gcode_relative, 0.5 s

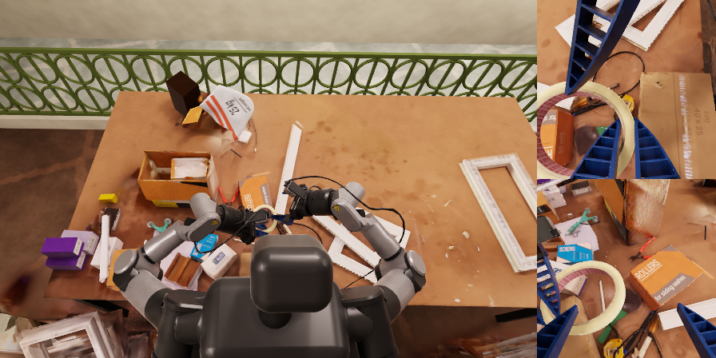R 422 -41 292, 30 71 -64, 91 -42 -4, 102. L 335 20 254, 6 -66 -75, -100 -9 0, 13. Camera -98 21 1346, 52 -2 -86, -2 -100 1

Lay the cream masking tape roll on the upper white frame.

T1 G91 G1 X-0.4 Y13.9 Z4.1 A-2.2 B-0.8 C2.0 S102.2
T2 G91 G1 X0.0 Y0.0 Z0.0 A0.0 B0.0 C0.0 S0.0
